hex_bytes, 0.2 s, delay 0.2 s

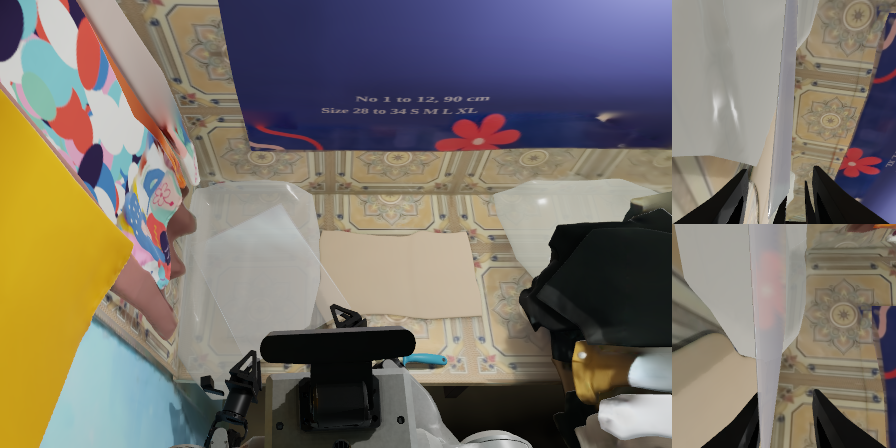R 0 1270 452, -61 14 78, -7 -99 12, 31. L -203 1282 331, 24 15 96, -4 -99 16, 40. Camera 1353, 0 87 49, 100 0 0

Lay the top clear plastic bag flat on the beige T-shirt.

80080080080080F804FFF7FC8447F27C37F77E5FFF
